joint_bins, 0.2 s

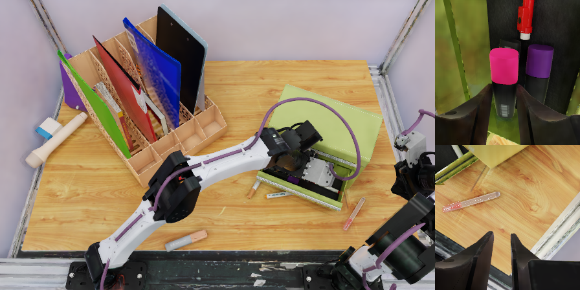R joints -50 81 66 -73 -36 -84, 207 -441 147, 47 35 -81, 59 -81 -1, 21. L joints -61 140 125 -44 2 58, 309 -193 72, 22 -47 -85, -83 37 -42, 27. Camera -167 7 972, 51 1 -86, 2 -100 -1

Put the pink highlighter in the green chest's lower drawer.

128 128 128 128 128 128 61 128 128 128 128 128 128 0
